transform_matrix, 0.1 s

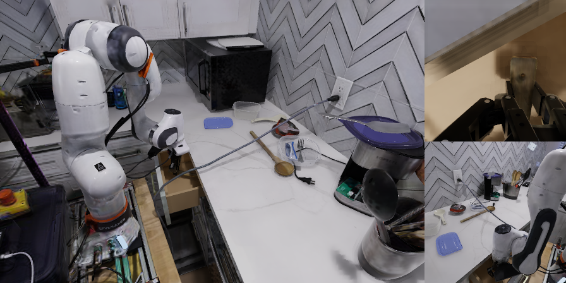R 289 230 -153, -7 5 -100, 59 81 0, 26. Camera 112 -558 582, 36 74 -57, 90 -44 -1
matrix: -0.807 0.586 -0.067 0.289 0.584 0.810 0.049 0.230 0.083 0.001 -0.997 -0.153; gripper: 0.026

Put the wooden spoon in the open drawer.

matrix: -0.802 0.596 -0.047 0.288 0.594 0.803 0.042 0.229 0.063 0.006 -0.998 -0.161; gripper: 0.000
